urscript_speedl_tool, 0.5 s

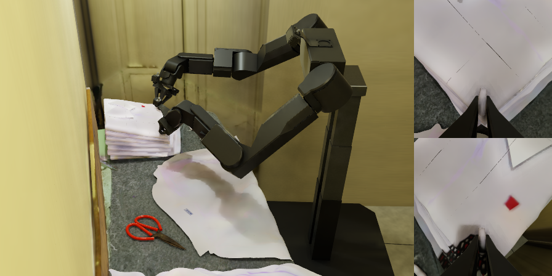R -204 1156 1854, -40 73 -56, -82 0 58, 9. L -172 1153 1656, -50 79 36, 58 0 81, 10. Base. Camera 1251, 0 58 81, 100 0 0

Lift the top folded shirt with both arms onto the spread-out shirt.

speedl(in_tool([0.030, -0.011, -0.043, 0.06, -0.09, 0.06]), a=5) # right
rq_move(255) # right
speedl(in_tool([0.027, 0.008, -0.051, -0.01, -0.09, -0.02]), a=5) # left
rq_move(255) # left
set_base([0.000, 0.000, 0.000])
